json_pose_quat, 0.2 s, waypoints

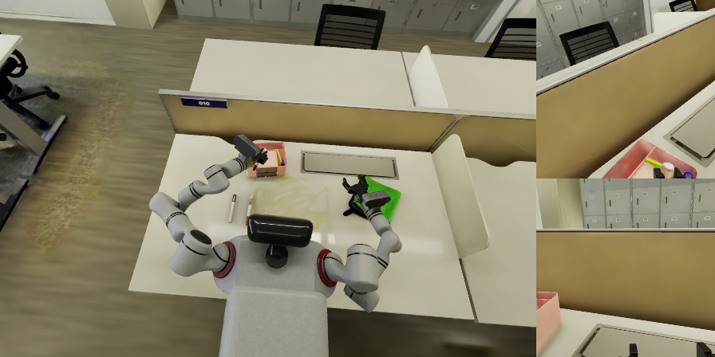R 429 -316 160, 92 29 -27, 30 -95 0, 63. L 484 78 237, 73 -42 -54, -59 -79 -18, 12. Camera -191 26 1203, 49 2 -87, 8 -100 2
{"right": {"position": [0.429, -0.316, 0.160], "rotation": [0.092, -0.787, -0.120, -0.599], "gripper": 0.063}, "left": {"position": [0.484, 0.078, 0.237], "rotation": [0.072, 0.819, -0.317, 0.472], "gripper": 0.012}}

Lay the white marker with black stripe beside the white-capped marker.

{"left": {"position": [0.453, 0.070, 0.225], "rotation": [0.076, 0.893, -0.274, 0.350], "gripper": 0.000}}
